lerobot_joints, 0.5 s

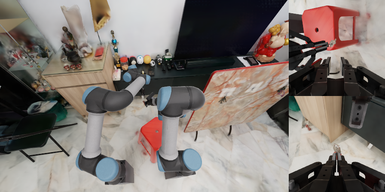R joints -185 -59 131 -194 -57 -40, 559 -30 234, 50 50 -71, 71 -71 0, 2. L joints -205 -47 69 -95 -115 220, 633 -8 284, -41 -28 -87, 77 40 -50, 21. Camera -91 23 1173, 62 -4 -79, -9 -100 -3
{"right_j1.pos": -184.9, "right_j2.pos": -59.2, "right_j3.pos": 130.8, "right_j4.pos": -194.2, "right_j5.pos": -57.1, "right_j6.pos": -40.2, "right_grip.pos": 3, "left_j1.pos": -204.6, "left_j2.pos": -47.2, "left_j3.pos": 69.3, "left_j4.pos": -95.3, "left_j5.pos": -115.1, "left_j6.pos": 220.5, "left_grip.pos": 25}

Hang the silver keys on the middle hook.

{"right_j1.pos": -190.8, "right_j2.pos": -65.1, "right_j3.pos": 134.6, "right_j4.pos": -187.6, "right_j5.pos": -57.1, "right_j6.pos": -44.3, "right_grip.pos": 0, "left_j1.pos": -204.3, "left_j2.pos": -47.2, "left_j3.pos": 69.1, "left_j4.pos": -94.8, "left_j5.pos": -114.9, "left_j6.pos": 220.8, "left_grip.pos": 24}
